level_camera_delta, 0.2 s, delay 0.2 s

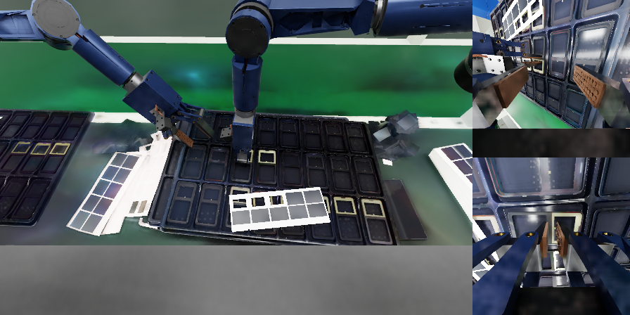R 15 500 320, 0 100 0, 15 0 99, 11. L -91 435 339, 60 79 -13, -79 61 4, 63. Base. Head 0 57. Camera 545, -1 84 55, 100 1 0

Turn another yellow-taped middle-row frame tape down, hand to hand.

R500477496502501508494 L510480495498503482502 B500500500 E500499
